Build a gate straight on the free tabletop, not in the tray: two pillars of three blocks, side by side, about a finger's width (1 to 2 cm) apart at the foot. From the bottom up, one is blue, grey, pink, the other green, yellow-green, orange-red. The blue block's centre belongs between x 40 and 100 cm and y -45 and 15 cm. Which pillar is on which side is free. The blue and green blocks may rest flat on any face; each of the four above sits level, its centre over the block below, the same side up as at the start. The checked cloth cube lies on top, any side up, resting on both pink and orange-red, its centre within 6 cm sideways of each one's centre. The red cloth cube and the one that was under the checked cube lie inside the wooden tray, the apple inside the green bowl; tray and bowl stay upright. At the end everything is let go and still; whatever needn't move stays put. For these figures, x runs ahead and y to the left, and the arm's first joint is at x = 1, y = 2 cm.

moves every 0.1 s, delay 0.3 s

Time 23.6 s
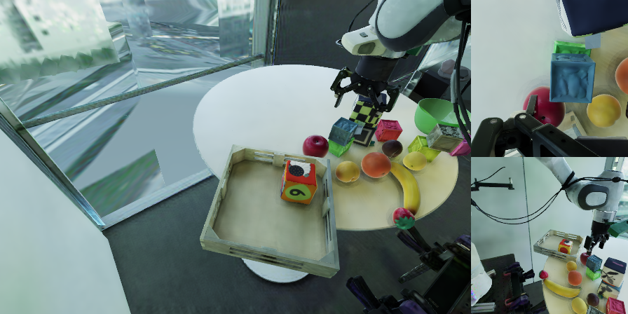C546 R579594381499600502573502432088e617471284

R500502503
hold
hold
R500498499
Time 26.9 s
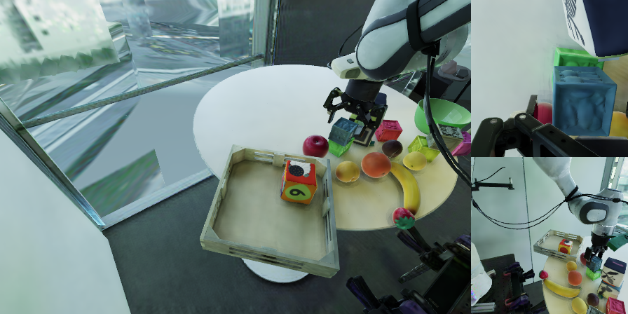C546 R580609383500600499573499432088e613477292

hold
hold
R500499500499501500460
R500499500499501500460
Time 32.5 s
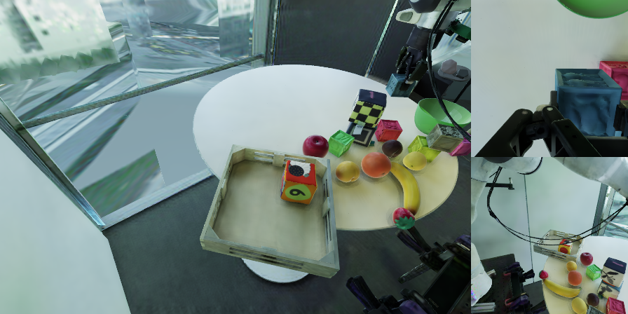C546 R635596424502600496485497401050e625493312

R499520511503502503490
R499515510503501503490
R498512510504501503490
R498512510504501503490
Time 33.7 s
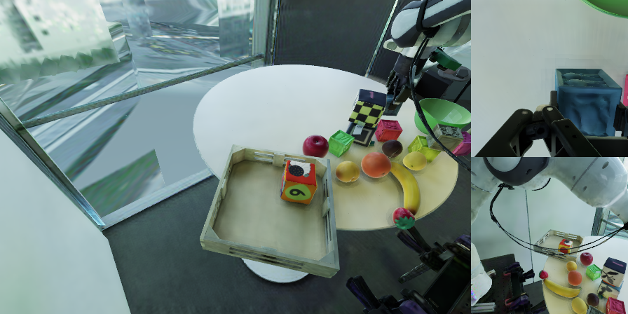C546 R636614426503600496482497402050e625502318

R499501508504501504490
R499501507503501503490
R499501507503501503490
R499501505503501503490
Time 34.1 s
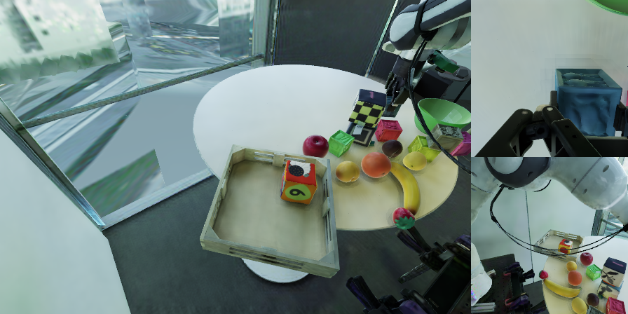C546 R636616426503600497482497402050e625503319

R499501504
hold
hold
R500501498
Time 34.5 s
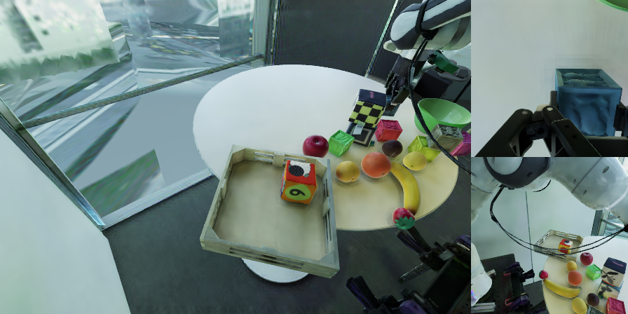C546 R636616428500600499480499402050e626503319

R500500498
R500500498
R500500498
R500500498
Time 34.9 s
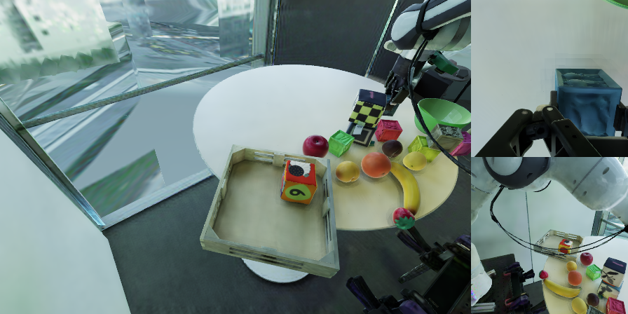C546 R636616428500600500480500402050e626503319

R500500498
hold
hold
hold
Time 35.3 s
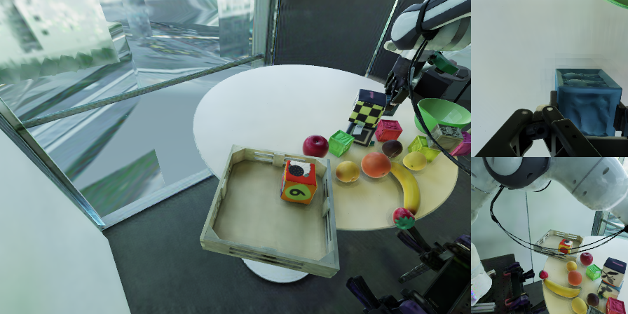C546 R636616428500600500480500402050e626503319

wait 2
R500503499
R500507499
R500507499
R500509499
R500510501
R499512501
R499513502
R500511502
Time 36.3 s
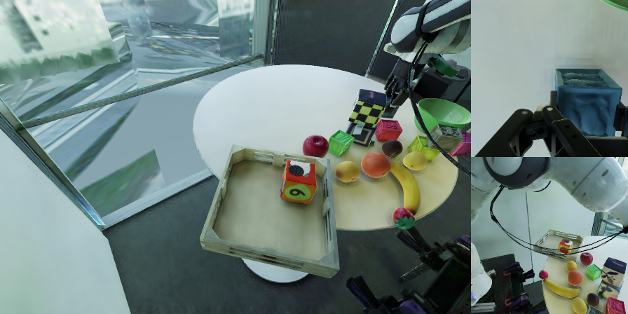C546 R636618427499600500480500402050e626503319

R500510503
R500509503
R500507503
R500506503
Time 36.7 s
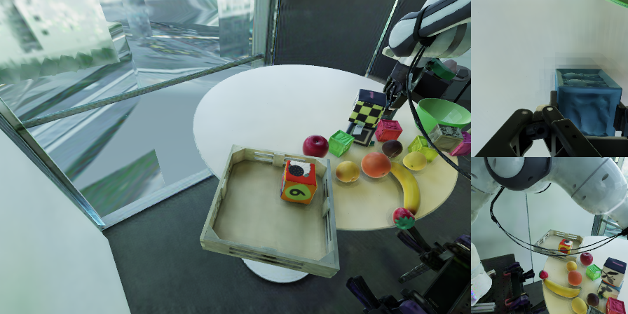C546 R636620427500600500480500402050e626504319

R500504503
R500504503
R500503503
R500502503
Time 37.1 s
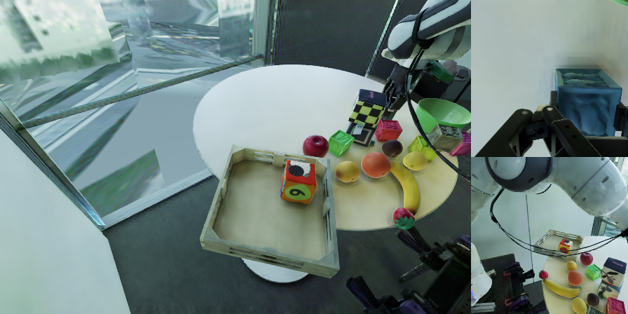C546 R636622427500600500480500402050e626505320

R500501503
R500500504
R500499504
R500499503
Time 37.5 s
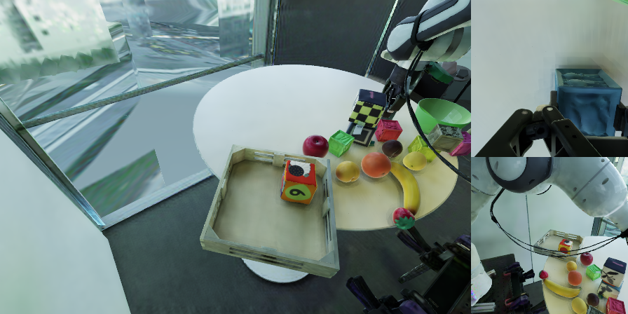C546 R636623427500600500480500402050e626505320

hold
hold
hold
hold
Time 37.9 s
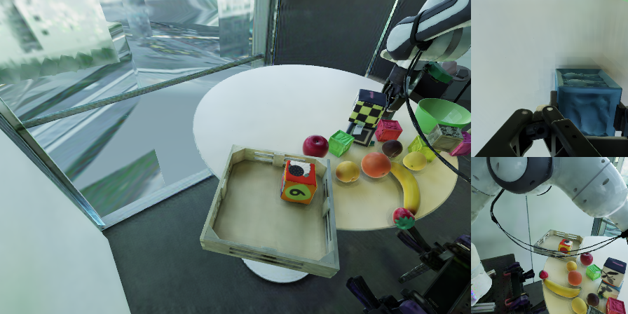C546 R636622428500600500481500402050e626506320

hold
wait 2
R500500498499500500538
R500500498499500500538
R500499498499500500538
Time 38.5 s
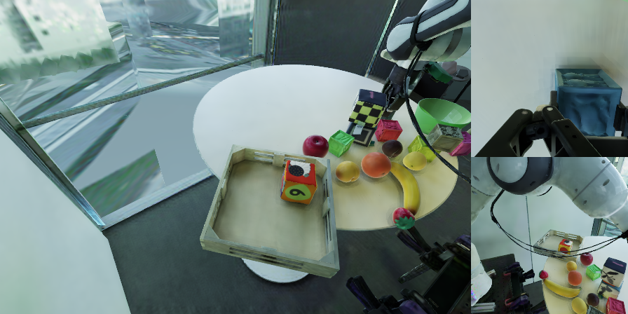C546 R636623428500600500480500402050e626506320

R500499499499500500529
R500500499499500500519
R501500500500500500509
hold
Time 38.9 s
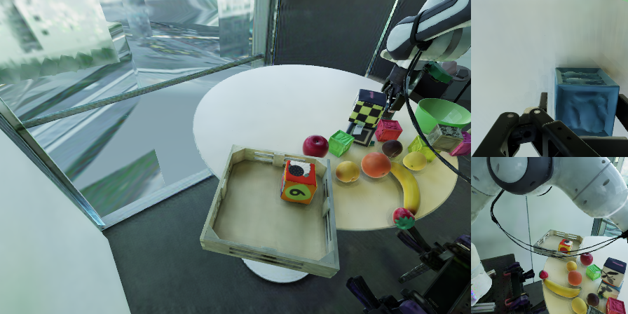C546 R636622428500600500480500402073e626506320

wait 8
R500484500
R500468500
R497447497500503500500
R495431492499506500500
R490426484498514499500
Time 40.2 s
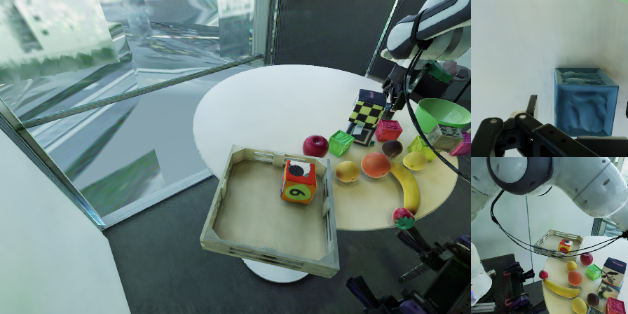C546 R636622428499600500480500402088e626505320

R485428478498520498500
R480440472498525497500
R478452466498528497500
R479463463497529497500
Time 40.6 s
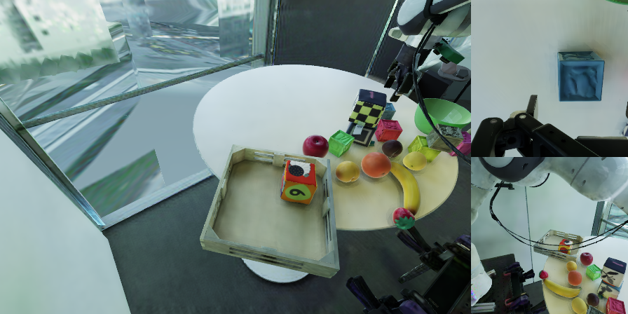C546 R634605430497600501475501403088e626499316

R481469461497530497500
R482474461497531498500
R482476462497531498500
R482478462498531498500
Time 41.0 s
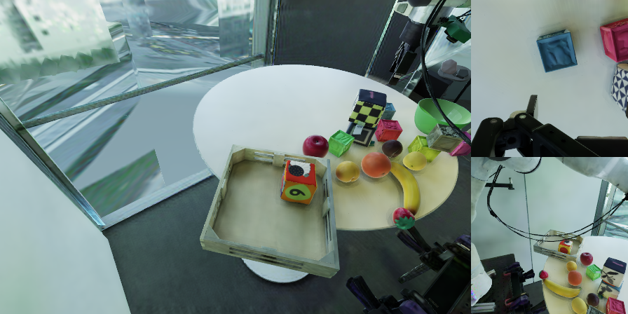C546 R626590426497600502452500412088e622490310

R482480462498531498500
R482482462498531498500
R482484462498531498500
R483486463498531497500
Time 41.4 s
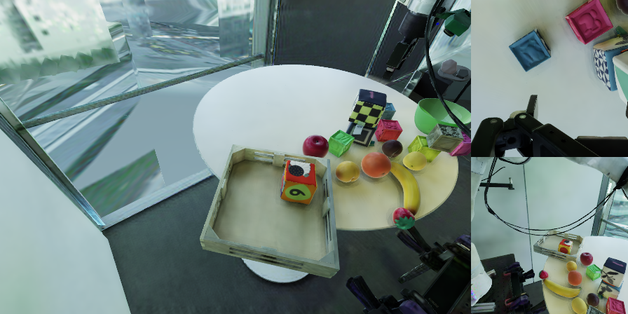C546 R618584420497600501429499430088e619484303

R483488463498531497500
R483490463498531498500
R483492464498531498500
R484493464499531498500
